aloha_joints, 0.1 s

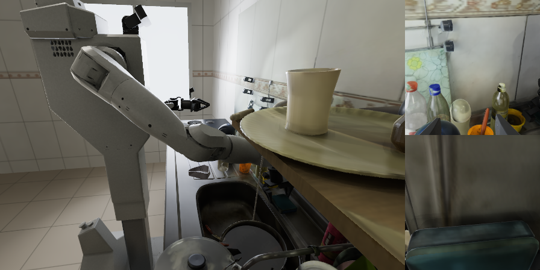R joints -54 -26 73 50 30 -25 65, 727 -235 181, 14 -20 -97, 99 7 13, 89. L joints -26 20 1 -141 19 22 2, 448 185 551, 95 -31 1, -31 -95 -1, 43. Camera 260 -955 784, 13 93 -34, 99 -14 0
[-0.457, 0.346, 0.017, -2.460, 0.333, 0.383, 0.042, 0.48, -0.940, -0.446, 1.279, 0.871, 0.520, -0.429, 1.128, 0.99]

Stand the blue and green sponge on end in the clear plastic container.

[-0.457, 0.346, 0.017, -2.460, 0.333, 0.383, 0.042, 0.49, -0.958, -0.402, 1.290, 0.788, 0.517, -0.388, 1.161, 1.00]
